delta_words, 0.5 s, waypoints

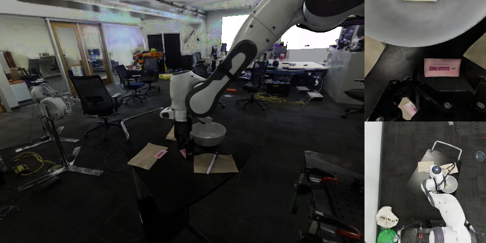R -10 449 643, 0 100 1, 42 1 -91, 85. Camera 455, -2 42 91, 100 4 0

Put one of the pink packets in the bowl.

R right 1 up 1 near 1 tipnear 1 close 45
